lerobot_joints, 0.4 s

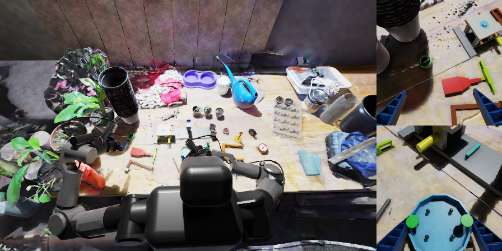R joints -41 -46 57 -121 -26 55 -55, 387 15 21, 49 52 -70, 73 -69 0, 78. L joints 3 69 34 -117 87 79 98, 388 379 201, 59 -26 -76, -40 -92 0, 89. Camera -89 27 1154, 51 -2 -86, -3 -100 1
{"right_j1.pos": -41.4, "right_j2.pos": -46.4, "right_j3.pos": 56.5, "right_j4.pos": -121.5, "right_j5.pos": -25.5, "right_j6.pos": 55.1, "right_j7.pos": -54.7, "right_grip.pos": 77, "left_j1.pos": 2.6, "left_j2.pos": 69.0, "left_j3.pos": 33.7, "left_j4.pos": -117.1, "left_j5.pos": 87.0, "left_j6.pos": 78.8, "left_j7.pos": 98.2, "left_grip.pos": 88}

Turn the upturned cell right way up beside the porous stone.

{"right_j1.pos": -40.8, "right_j2.pos": -46.0, "right_j3.pos": 56.9, "right_j4.pos": -120.3, "right_j5.pos": -24.9, "right_j6.pos": 54.2, "right_j7.pos": -55.0, "right_grip.pos": 37, "left_j1.pos": 2.6, "left_j2.pos": 69.0, "left_j3.pos": 33.7, "left_j4.pos": -117.1, "left_j5.pos": 87.0, "left_j6.pos": 78.8, "left_j7.pos": 98.2, "left_grip.pos": 89}
